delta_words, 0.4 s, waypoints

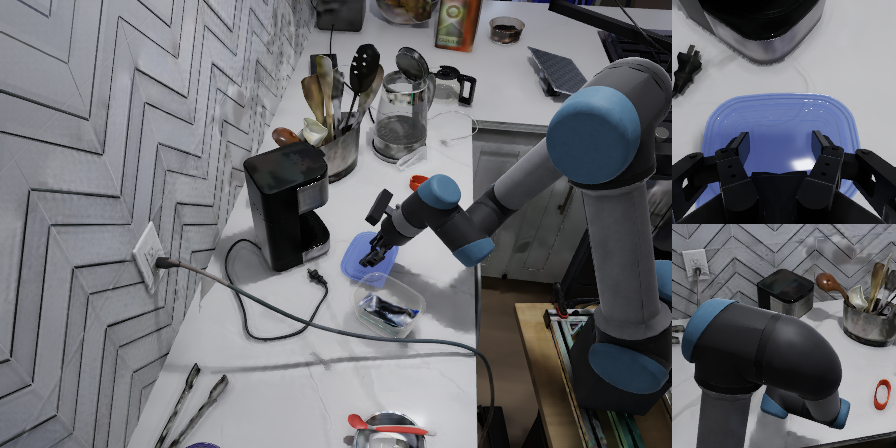R 73 951 845, -46 86 21, 40 -1 92, 60. Camera 976, -1 71 70, 100 1 0

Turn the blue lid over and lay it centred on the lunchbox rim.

R right 33 down 2 near 1 ccw 5 open 1
